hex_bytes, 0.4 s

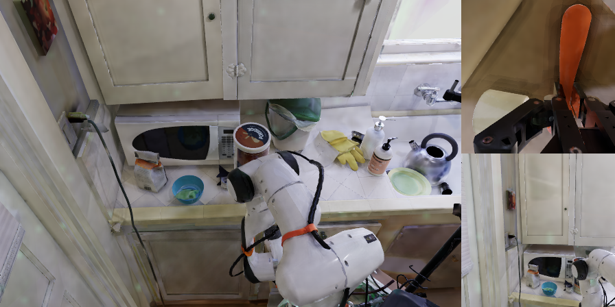R 253 1415 621, 30 95 -3, -64 22 74, 15. Camera 1077, 0 73 68, 100 0 0

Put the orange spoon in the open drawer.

7FB7FD8007F880B7F6AAC
